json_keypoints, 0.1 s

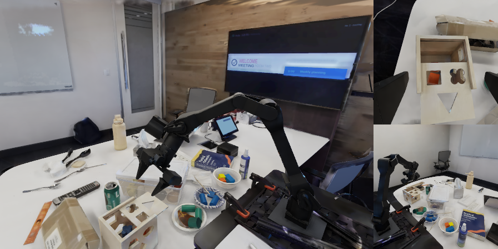R 382 324 258, 13 59 -80, 98 3 18, 86. Camera -69 596 649, 67 -67 -33, -70 -71 3
{"arm": {"points": [366.9, 253.5, 353.9, 330.2, 322.8, 248.8, 434.5, 325.6, 267.6]}}

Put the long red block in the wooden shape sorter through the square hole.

{"done": true}
